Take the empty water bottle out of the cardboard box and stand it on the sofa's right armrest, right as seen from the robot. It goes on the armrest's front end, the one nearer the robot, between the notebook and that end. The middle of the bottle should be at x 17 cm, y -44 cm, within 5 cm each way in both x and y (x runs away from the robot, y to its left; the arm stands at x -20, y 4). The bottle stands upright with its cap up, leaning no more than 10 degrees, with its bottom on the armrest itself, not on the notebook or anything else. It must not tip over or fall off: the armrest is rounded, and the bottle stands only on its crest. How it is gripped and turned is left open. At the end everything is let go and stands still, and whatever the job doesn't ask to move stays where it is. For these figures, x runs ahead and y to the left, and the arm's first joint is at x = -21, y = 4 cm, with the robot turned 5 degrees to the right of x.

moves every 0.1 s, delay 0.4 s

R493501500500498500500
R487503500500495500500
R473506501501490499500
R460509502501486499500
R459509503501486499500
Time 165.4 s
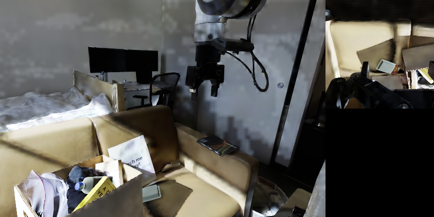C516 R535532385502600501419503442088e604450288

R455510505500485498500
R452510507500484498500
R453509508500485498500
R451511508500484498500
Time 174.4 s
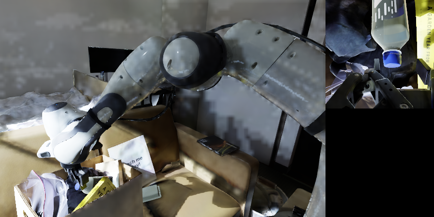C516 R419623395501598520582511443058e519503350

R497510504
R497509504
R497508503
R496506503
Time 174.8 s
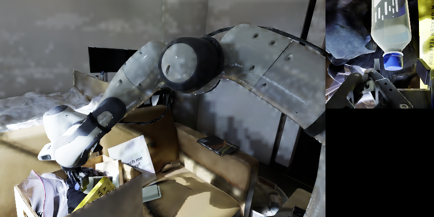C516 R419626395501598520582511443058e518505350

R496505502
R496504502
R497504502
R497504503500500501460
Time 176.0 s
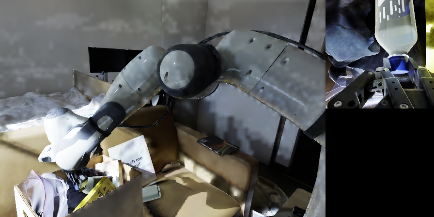C516 R418628397500598521582512443030e518508350

R502501499
R502501499
R502500500
R502500500
R502500500
R502500500
R502500500
R502500500
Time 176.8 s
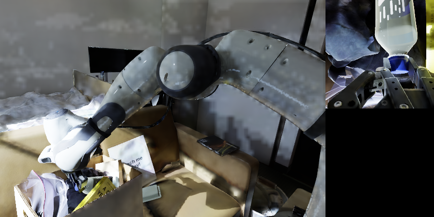C516 R418629396500598521582512444030e518508350

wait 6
R501496499
R501492498
R500479496
R499467494
R499448492499501501490
R499432491
R503420490498505504490
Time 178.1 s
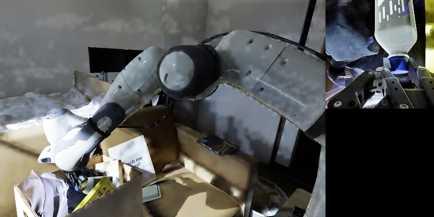C516 R418628396501598521582512443030e518508350

R508415490497508507490
R517416491496511509490
R524419492495512510490
R534423494495513510490
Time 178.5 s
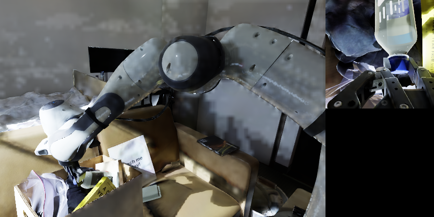C516 R417618397501598521581512443030e519503350

R539427495495513511490
R547434498495514512490
R553440500495514513490
R556451501496513513490
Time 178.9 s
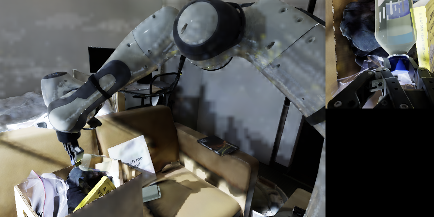C516 R418596398496598519574516434030e526488349

R556460501497511512490
R551468499498510511490
R550474499498509510490
R549476500498509510490
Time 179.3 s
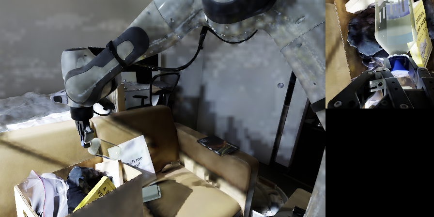C516 R429579401490598516563519424030e538472348

R547478502498508510490
R548479505499508511490
R549480506499508511490
R548482507500508511490
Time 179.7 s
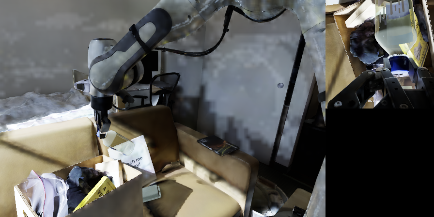C516 R443572404485598515553520417030e550462344

R549483508500508510490
R550484509500508510490
R548484509501508510490
R548485510501508510490
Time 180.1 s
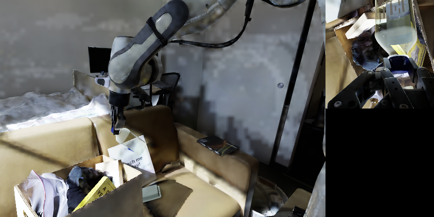C516 R456570408480597513543521412030e558456341

R549486511502509510490
R548487512502509510490
R549488513503509510490
R550489515503509509490
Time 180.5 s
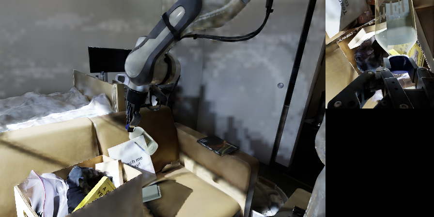C516 R468568411475596512535520409030e564452337

R549489515503509509490
R551489517503510508490
R552490518504510508490
R551490518504510508490
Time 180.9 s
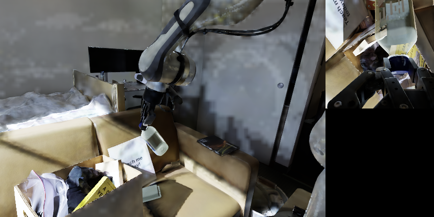C516 R482568415468594511524519405030e570449332

R552491519504510508490
R553491519503510508490
R552491519503510507490
R552492518503510507490
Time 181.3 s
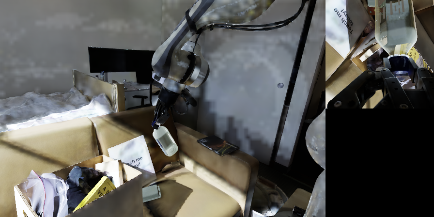C516 R495568419463592512515518403030e573448329

R552492517502510507490
R550492515502510507490
R551492516501510507490
R551492516501510508490
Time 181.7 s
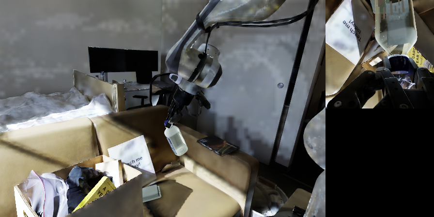C516 R508569425458590515504518402030e576447328

R550492515501510508490
R550493516501510508490
R550494516502510508490
R548494516502510507490
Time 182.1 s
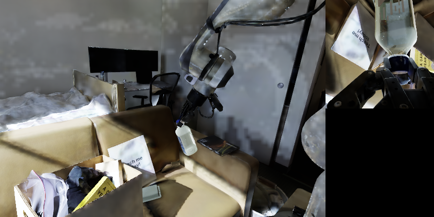C516 R522570430455587517494516402030e578447328

R548495517502510507490
R549497518501510507490
R547498519501510507490
R548499522501510508490
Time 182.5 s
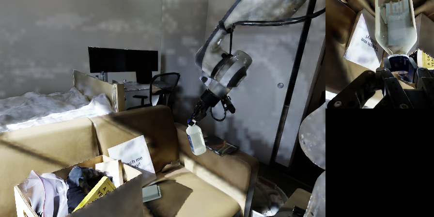C516 R535570435451585520484513402030e581447329

R548499525501510508490
R546500526501510507490
R547500528501510507490
R547501528501511507490
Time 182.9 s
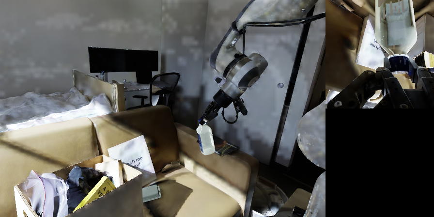C516 R548570438448582523475510404030e584447331

R546501528502511507490
R548502528502511507490
R549502528502511507490
R548502528502510507490
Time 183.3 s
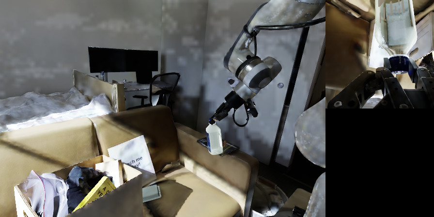C516 R561571443444579525466506406030e586448334

R549502529502510507490
R549502529502511507490
R548503529502511507490
R549503529501511507490
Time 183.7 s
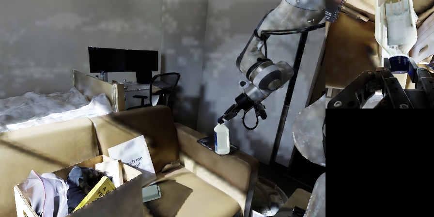C516 R574573448442576529457501410030e589450340

R550504530501511507490
R549504529501511506490
R550506530501510505490
R549507529502509504490
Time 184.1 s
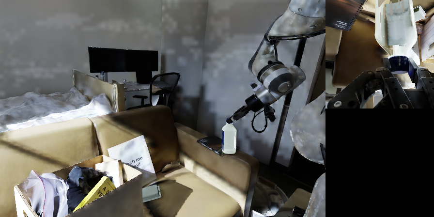C516 R587574453440573532449496414030e593452346

R543506528502507504490
R539508525502506503490
R533509523502505501490
R529508521503504500490
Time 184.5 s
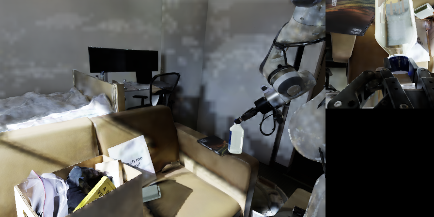C516 R599577458438570536443492418030e597456352

R524505519503503500490
R520505516503503500490
R517504514503503500490
R516505512503503500490
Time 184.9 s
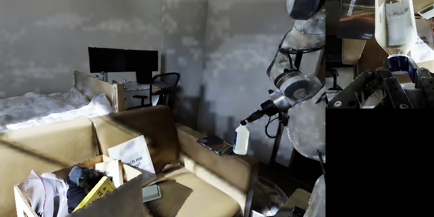C516 R609581463438569537441490420030e601461358

R515504511504503500490
R514503511504502500490
R513502510504502500490
R512502510505502500490
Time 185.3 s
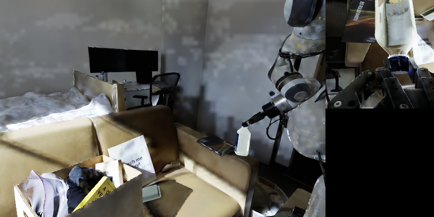C516 R612584465438569537441489420030e603464362

R511500510505503499490
R510498509505503499490
R510496509505503499490
R510495509505503499490
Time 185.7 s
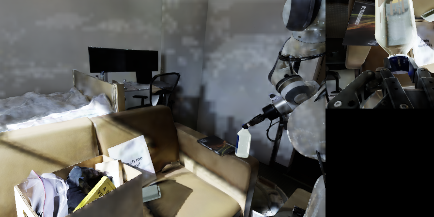C516 R613586465437569536441488420030e603466363

R510494509505503499490
R510495509504503499490
R510496507503502499490
R508498505502502499490
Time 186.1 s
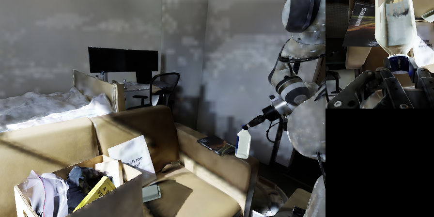C516 R613588465437569536441488420030e604466364

R505500503
R502501501
hold
hold
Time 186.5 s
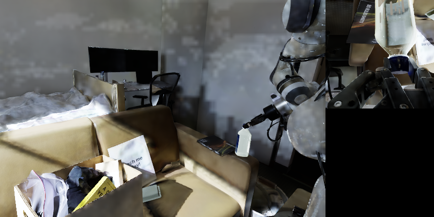C516 R615586467438567540439490421030e604466364

hold
hold
hold
hold
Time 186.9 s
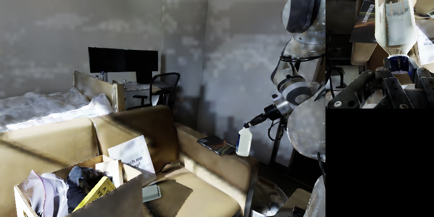C516 R616586468438567541439491421030e604467364

R499502500
R499503501
R500505501
R500505502499499499490
R500506502
R500506502
R499506502
R499506501
R499506501
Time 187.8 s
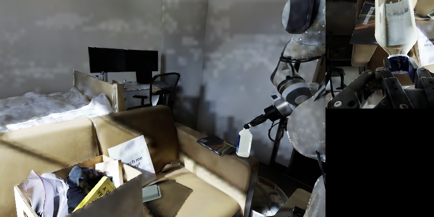C516 R616587468439568540439491422030e604467365

R500507500
R500508500
R500510500
R500511500
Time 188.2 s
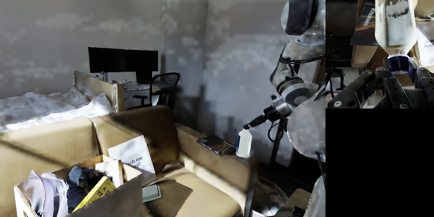C516 R616588468439568540439491422030e604468365

R500500500
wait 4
R500500500500500500534
R500500500500500500534
R500500499500500500534
R500501499500500500526
R500501499500500500517
R500501499500500500508
hold
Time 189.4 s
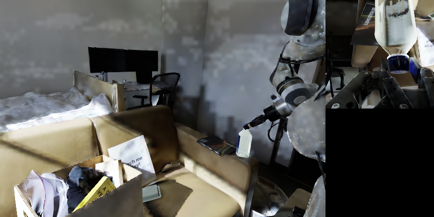C516 R616588468439568540439491421042e604468366

hold
hold
hold
hold
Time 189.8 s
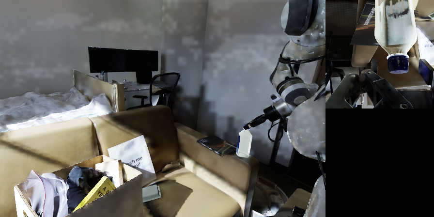C516 R616588468439568540439491421064e604468365

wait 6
R502497498
R504495497
R509487493500500500515
R514480489500500500515
R519470485500499500520
R522461481500499501511
R521455478499499502507
R520453476
R515455476498500502500
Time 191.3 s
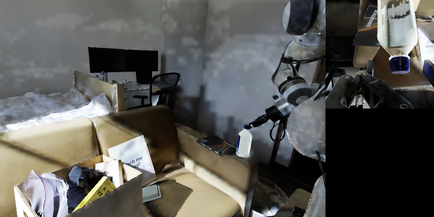C516 R619587468440568541438492422077e605467365

R512459477497500502500
R505467480497500503500
R501475483497500503500
R497484486497500503500
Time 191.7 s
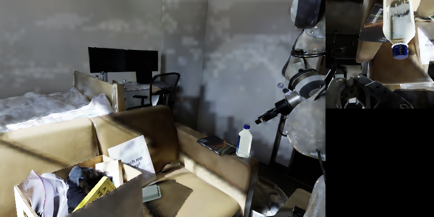C516 R628577464440568542438494421087e607464360

R495490488497500503500
R494492489497499503500
R494493489497499503500
R495492490497500503500
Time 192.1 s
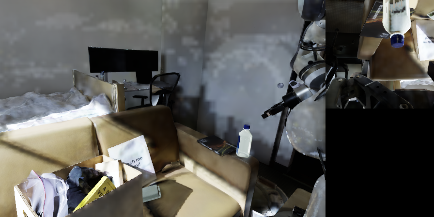C516 R632569462441568542438495422087e607460355

R495492490497500502500
R496492492
R497494494
R497496497
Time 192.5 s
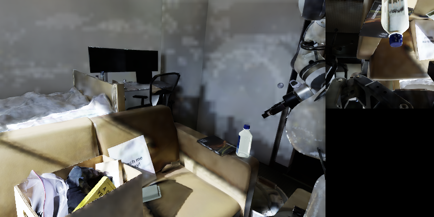C516 R632569461440568542438494421087e607460355

R498499499
R498502501
R499502501
R500502502
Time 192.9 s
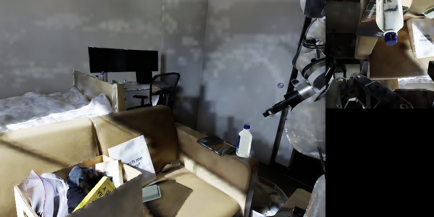C516 R631567459439568540439491422087e606459353

R502502502
R502502502
R502502502
R502502502
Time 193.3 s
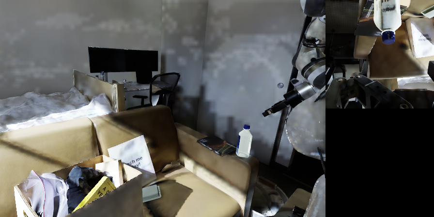C516 R630567458439568540439491421087e606459353

R502502502
R502502502
R502502502
R502502502
R502502502
R502502502
R502501502
R501501502
R501500502
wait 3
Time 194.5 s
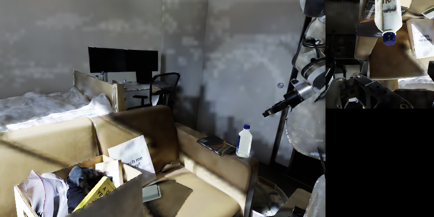C516 R631567458439568540438491422087e606459353

done
